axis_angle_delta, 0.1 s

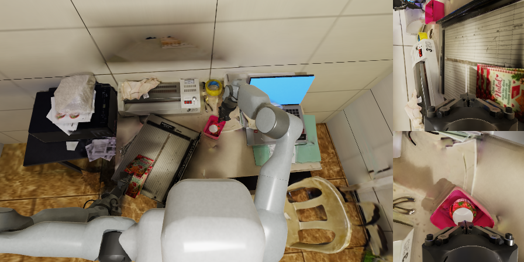R 587 -152 109, -5 20 -98, -96 -28 -1, 0. L 285 303 134, 77 -30 -56, -52 20 -83, 1. Camera 41 -11 1234, 40 -1 -92, -1 -100 1

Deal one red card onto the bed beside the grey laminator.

right position: 0.0 0.0 0.0; rotation: 0.82 0.06 -0.57 0.1
left position: 5.6 -2.2 0.3; rotation: -0.01 -0.55 -0.83 1.8; gripper: 0.0
